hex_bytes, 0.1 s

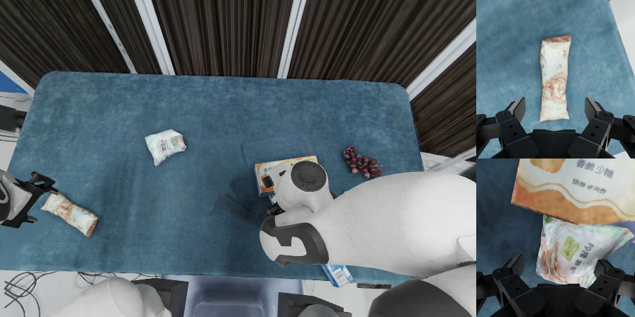R 134 840 170, 0 100 1, 89 0 45, 85. L -536 732 157, 0 100 0, -46 0 -89, 74. Camera 868, -1 93 37, 100 1 0

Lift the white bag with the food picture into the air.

81D7AF8007FF8037C12E57FB8017FF800800800203
